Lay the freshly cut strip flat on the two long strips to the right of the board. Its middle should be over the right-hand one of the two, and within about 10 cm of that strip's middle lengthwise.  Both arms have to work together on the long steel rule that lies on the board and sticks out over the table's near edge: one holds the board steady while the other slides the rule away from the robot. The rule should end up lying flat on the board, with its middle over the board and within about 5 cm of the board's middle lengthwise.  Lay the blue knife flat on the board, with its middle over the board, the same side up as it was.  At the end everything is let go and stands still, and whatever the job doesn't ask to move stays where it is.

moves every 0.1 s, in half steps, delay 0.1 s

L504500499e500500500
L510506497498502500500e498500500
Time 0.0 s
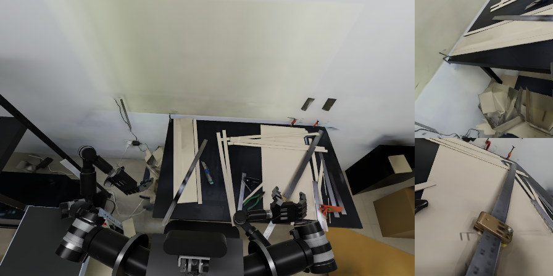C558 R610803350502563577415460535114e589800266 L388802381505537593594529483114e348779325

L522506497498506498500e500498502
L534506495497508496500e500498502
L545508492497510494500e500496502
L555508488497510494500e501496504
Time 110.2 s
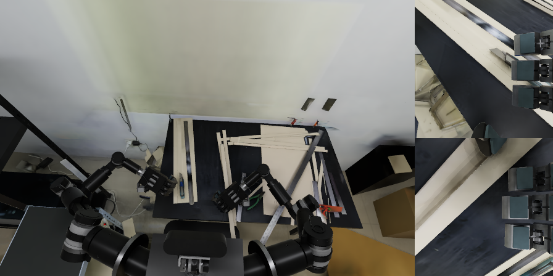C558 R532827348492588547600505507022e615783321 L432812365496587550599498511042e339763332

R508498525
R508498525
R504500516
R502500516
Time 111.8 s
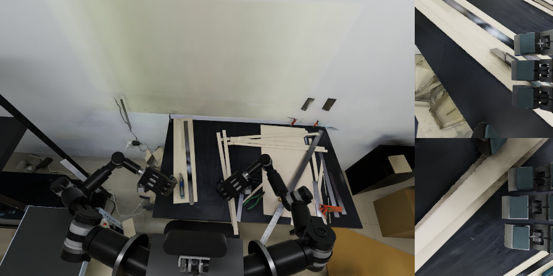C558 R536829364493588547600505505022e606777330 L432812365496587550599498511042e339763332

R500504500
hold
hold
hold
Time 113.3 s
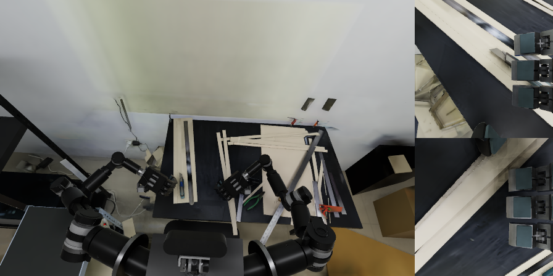C558 R536830364493588547600505505029e606777330 L432812365496587550599498511042e339763332

R500494500500500500508
R500492498500500500508
R500488500500500500506
R500486500500500500505
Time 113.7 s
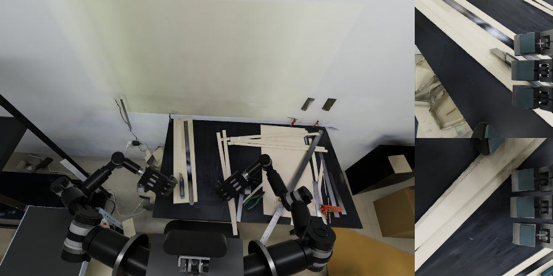C558 R536829364493588546600505505041e606777330 L432812365496587550599498511042e339763332

R500480500
R500476500500502500505
R499476494500502502507e503508490
R500478488e504512485
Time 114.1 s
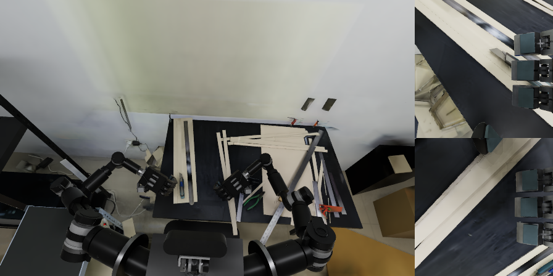C558 R536824364493588547600505505046e608777330 L432812365496587550599498511042e339763332

R501480482
R501484478
R501484478
R501484480
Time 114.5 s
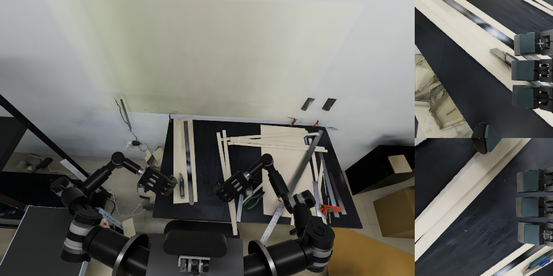C558 R536820360493588547600506505047e609779327 L432812365496587550599498511042e339763332

R503484479
R503484477
R502488484
R501492490
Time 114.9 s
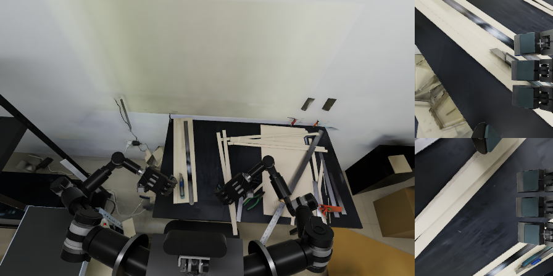C558 R536817355493588547600506505047e612781324 L432812365496587550599498511042e339763332

R499496496
hold
hold
hold
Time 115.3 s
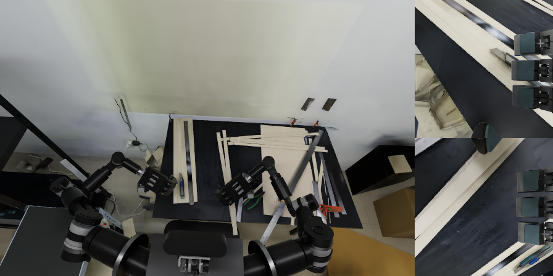C558 R536816354492588547600506505047e613781324 L432812365496587550599498511042e339763332

hold
hold
hold
hold
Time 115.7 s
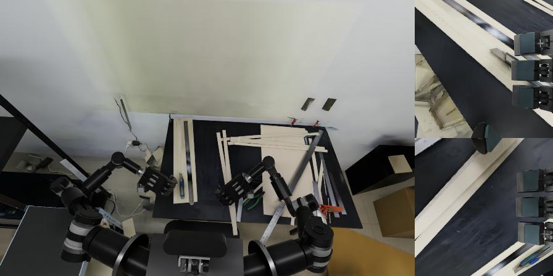C558 R536816354493588547600506505047e613781324 L432812365496587550599498511042e339763332

hold
hold
hold
hold
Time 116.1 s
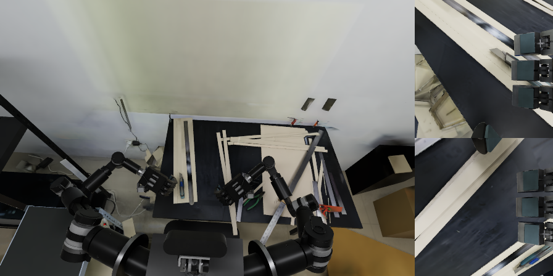C558 R536816354493588547600506505047e613781324 L432812365496587550599498511042e339763332

hold
hold
hold
hold
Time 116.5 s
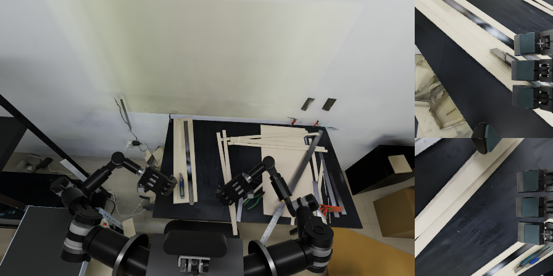C558 R536816354493588547600506505047e613781324 L432812365496587550599498511042e339763332

done
